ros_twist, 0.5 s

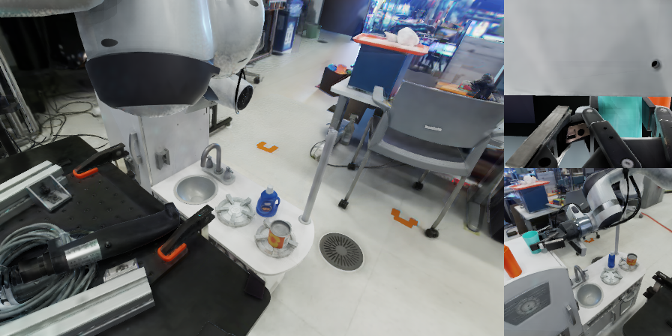R 658 405 412, 2 100 0, -100 2 1, 43. Camera 166 -335 675, 64 46 -61, 64 -76 10

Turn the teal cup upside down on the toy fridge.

twist: {linear: {x: 0.000, y: 0.000, z: 0.088}, angular: {x: 0.00, y: 0.07, z: 0.00}}
gripper: {position: 0.003}
